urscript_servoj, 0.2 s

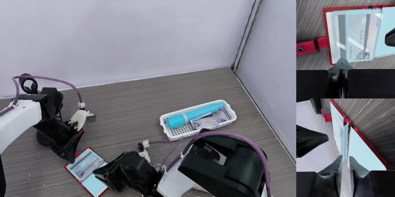R joints 47 122 48 46 7 93, 331 79 24, 68 57 -46, -35 -30 -89, 10. L joints -15 127 99 -58 22 37, 390 157 38, -3 -39 -92, -78 -56 27, 0. Camera -41 5 741, 67 -14 -73, -20 -98 1
servoj([0.8171, 2.1305, 0.8459, 0.7983, 0.1218, 1.6204]) # right
rq_move(226) # right
servoj([-0.2575, 2.2190, 1.7307, -1.0048, 0.3920, 0.6400]) # left
rq_move(255) # left

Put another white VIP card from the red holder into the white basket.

servoj([0.8089, 2.1725, 0.8835, 0.8233, 0.1228, 1.6183]) # right
rq_move(222) # right
servoj([-0.2575, 2.2190, 1.7308, -1.0048, 0.3932, 0.6407]) # left
